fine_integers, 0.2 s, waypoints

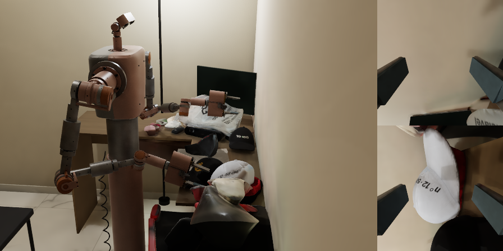R 428 -286 89, 96 -4 -29, -29 1 -96, 78. L 569 305 238, 100 -1 -7, -7 1 -100, 78. Camera 528 -1772 873, -10 93 -34, 99 11 0
42839,-28578,8903,-13999,14617,-10822,7793,56924,30476,23779,-12512,12747,-11775,7791

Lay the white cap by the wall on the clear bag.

43846,-28656,8476,-13877,14642,-10890,7799,56929,30472,23762,-12513,12748,-11776,7799
